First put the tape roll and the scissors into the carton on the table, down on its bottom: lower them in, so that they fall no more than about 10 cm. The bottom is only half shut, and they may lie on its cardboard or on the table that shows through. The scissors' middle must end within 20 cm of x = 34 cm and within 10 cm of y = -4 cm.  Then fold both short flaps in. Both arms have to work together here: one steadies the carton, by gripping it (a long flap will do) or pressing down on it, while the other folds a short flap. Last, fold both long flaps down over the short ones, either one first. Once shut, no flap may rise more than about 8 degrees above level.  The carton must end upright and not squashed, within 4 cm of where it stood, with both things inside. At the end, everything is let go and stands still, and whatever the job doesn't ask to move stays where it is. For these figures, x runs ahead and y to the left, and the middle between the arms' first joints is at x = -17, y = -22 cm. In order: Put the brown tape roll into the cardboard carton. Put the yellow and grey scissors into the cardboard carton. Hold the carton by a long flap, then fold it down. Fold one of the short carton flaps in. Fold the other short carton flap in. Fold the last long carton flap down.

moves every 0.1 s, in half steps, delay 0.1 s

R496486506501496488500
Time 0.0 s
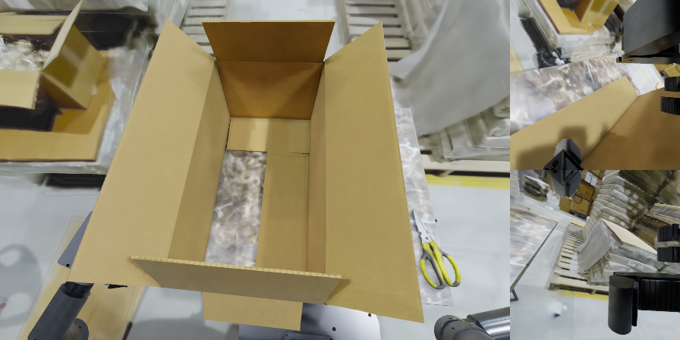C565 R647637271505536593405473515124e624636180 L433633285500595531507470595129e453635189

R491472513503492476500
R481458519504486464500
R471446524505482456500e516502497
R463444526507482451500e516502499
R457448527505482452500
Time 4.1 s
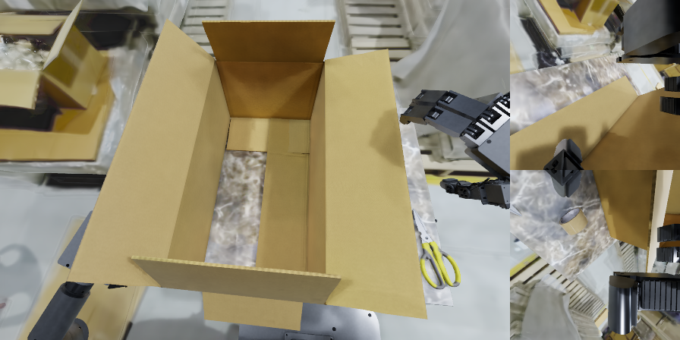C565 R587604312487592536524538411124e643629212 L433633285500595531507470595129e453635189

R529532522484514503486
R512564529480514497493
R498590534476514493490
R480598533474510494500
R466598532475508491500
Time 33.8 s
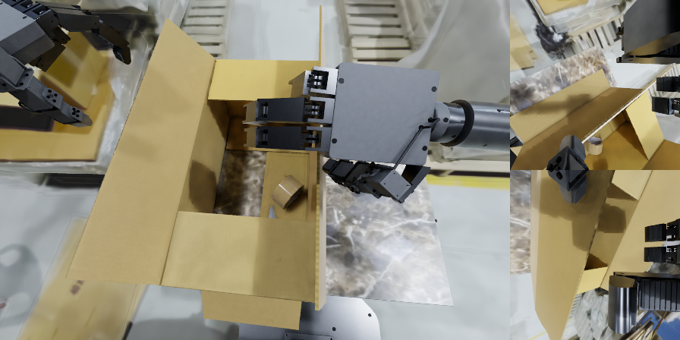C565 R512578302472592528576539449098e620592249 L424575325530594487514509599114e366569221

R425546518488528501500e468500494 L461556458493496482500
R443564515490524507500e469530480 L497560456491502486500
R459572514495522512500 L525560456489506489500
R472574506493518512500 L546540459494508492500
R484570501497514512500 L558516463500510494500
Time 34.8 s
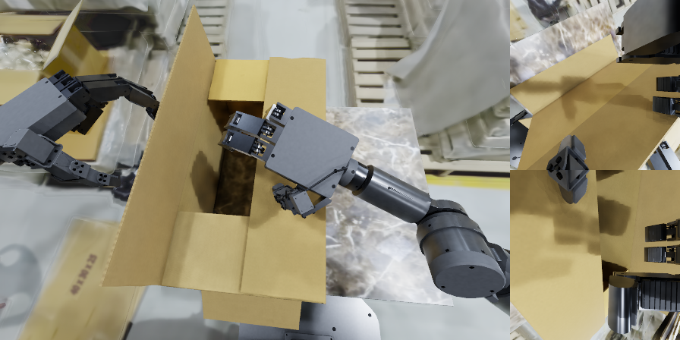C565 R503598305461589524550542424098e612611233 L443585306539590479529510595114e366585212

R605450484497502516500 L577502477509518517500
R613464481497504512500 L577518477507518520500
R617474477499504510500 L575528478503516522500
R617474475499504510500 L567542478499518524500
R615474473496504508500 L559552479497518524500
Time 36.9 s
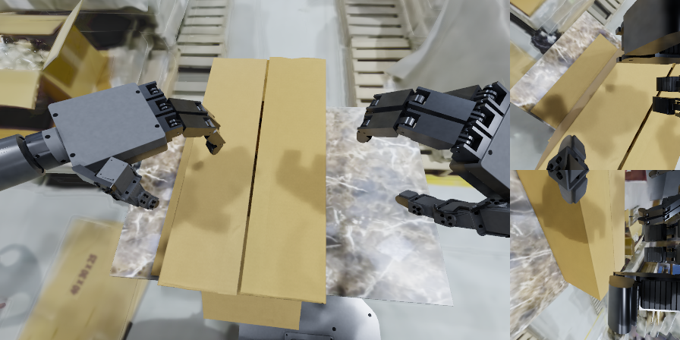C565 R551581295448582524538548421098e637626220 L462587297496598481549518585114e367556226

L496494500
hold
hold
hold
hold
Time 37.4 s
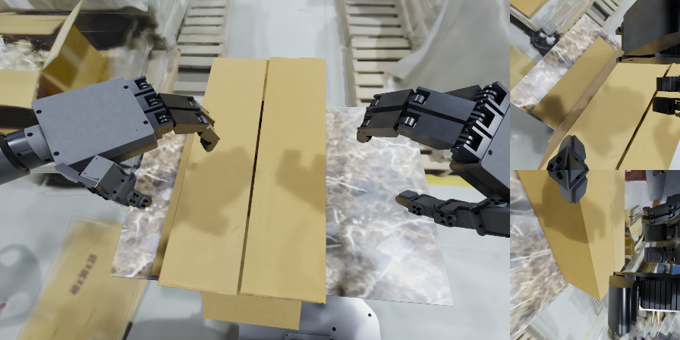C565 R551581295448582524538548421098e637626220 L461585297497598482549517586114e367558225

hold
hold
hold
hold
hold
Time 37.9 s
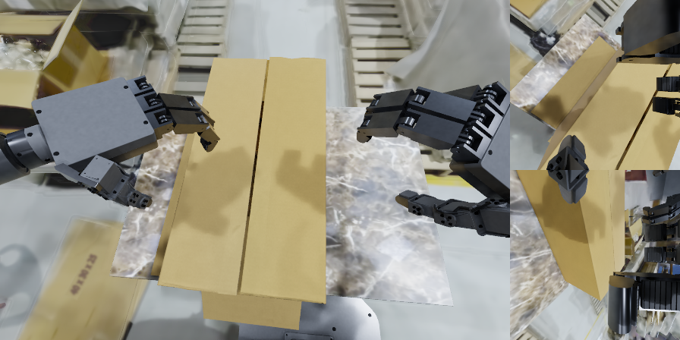C565 R551581295448582524538548421098e637626220 L461585297497598482549517586114e367558225

hold
hold
hold
hold
hold
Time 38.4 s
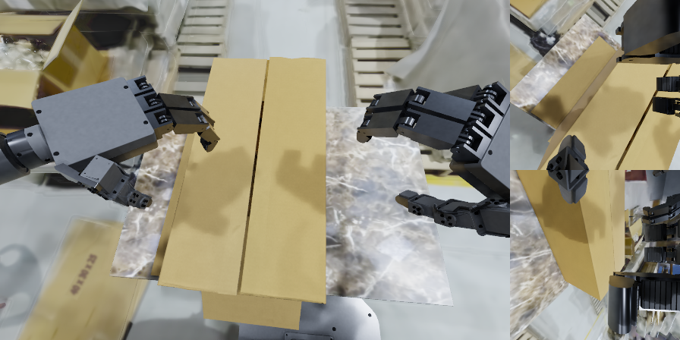C565 R551581295448582524538548421098e637626220 L461585297497598482549517586114e367558225

done
